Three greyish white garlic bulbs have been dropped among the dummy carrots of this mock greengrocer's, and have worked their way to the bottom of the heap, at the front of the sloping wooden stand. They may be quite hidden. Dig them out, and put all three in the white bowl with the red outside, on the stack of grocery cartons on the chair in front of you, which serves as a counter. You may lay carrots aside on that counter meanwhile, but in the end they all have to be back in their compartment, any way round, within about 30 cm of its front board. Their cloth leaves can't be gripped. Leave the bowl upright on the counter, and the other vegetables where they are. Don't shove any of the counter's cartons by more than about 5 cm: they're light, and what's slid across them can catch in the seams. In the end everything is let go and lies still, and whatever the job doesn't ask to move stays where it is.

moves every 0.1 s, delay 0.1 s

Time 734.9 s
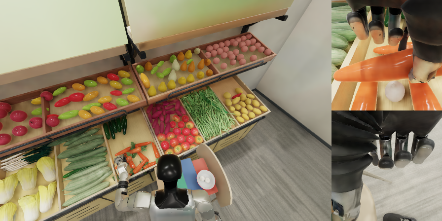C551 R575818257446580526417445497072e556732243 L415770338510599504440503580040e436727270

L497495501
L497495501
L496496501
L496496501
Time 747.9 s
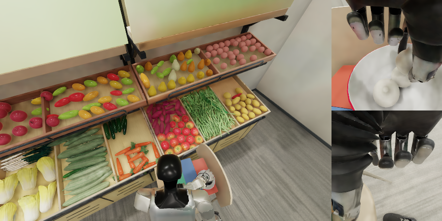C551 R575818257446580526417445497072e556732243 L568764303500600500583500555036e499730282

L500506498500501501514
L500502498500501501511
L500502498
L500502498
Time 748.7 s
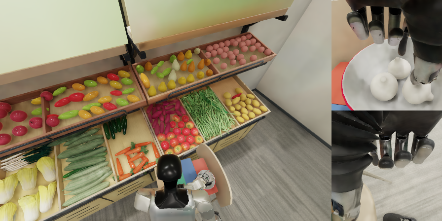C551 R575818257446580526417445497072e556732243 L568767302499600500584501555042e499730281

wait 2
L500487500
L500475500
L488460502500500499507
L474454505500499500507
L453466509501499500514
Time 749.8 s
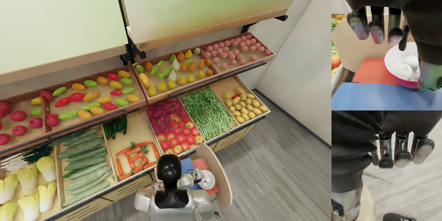C551 R575818257446580526417445497072e556732243 L546752303497600499584503554063e482737287

L465494505500500499506
L482494503
L490498503
L496499503
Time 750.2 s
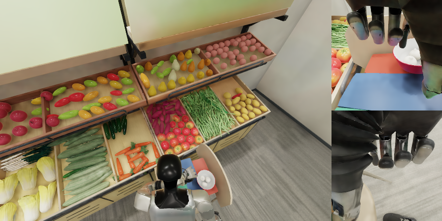C551 R575818257446580526417445497072e556732243 L536750304499600500585501553068e472739287

L496501504
L496501504
L496502504
L497501503
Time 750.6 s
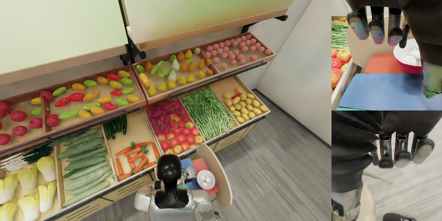C551 R575818257446580526417445497072e556732243 L536750304499600500584501554068e472739287

L498501502
hold
hold
hold
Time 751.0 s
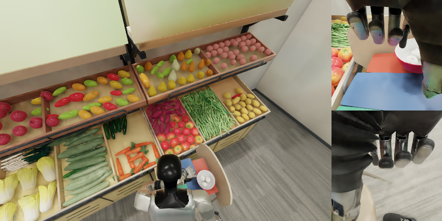C551 R575818257446580526417445497072e556732243 L535750304499600500584501554069e471739287

hold
hold
hold
hold
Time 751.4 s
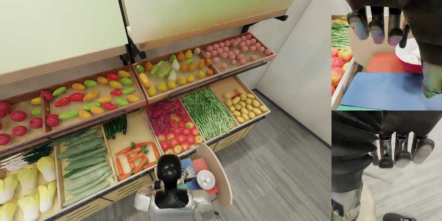C551 R575818257446580526417445497072e556732243 L535750305499600500584501554069e471739287

hold
hold
hold
hold
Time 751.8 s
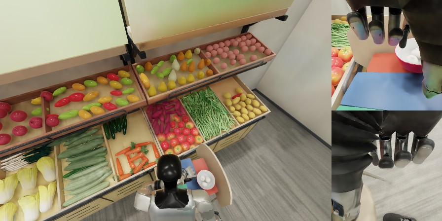C551 R575818257446580526417445497072e556732243 L535750305499600500584501554069e471739287

hold
hold
hold
hold
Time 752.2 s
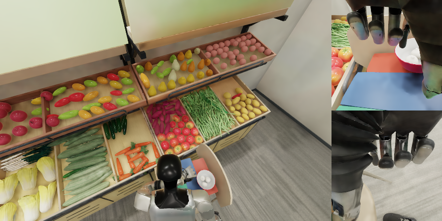C551 R575818257446580526417445497072e556732243 L535750305499600500584501554069e471739287

done
